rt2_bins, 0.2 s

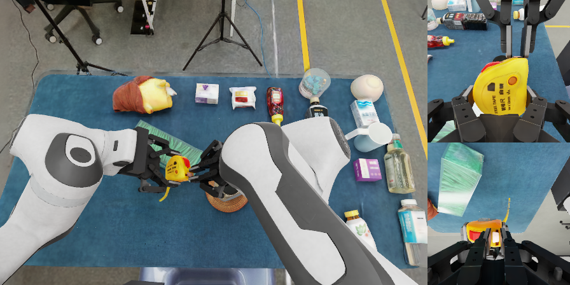R 398 42 276, -5 70 -71, -100 -7 0, 15. L 416 101 235, 5 -70 -71, -100 -7 0, 64. Camera 258 -5 857, 36 2 -93, 7 -100 1

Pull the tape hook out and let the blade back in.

0 128 128 128 128 128 129 240 128 128 128 128 128 128 183
